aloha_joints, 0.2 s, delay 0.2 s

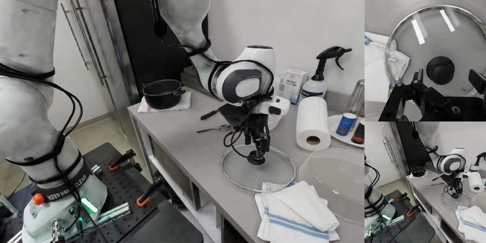R joints -23 29 -5 -122 -6 152 14, 498 -274 81, -5 -7 -100, 57 82 -8, 76. Camera 35 -474 540, 53 65 -55, 72 -69 -12
[-0.393, 0.502, -0.093, -2.137, -0.112, 2.653, 0.240, 0.91]

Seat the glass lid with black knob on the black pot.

[-0.374, 0.567, -0.118, -2.101, -0.135, 2.685, 0.264, 0.91]
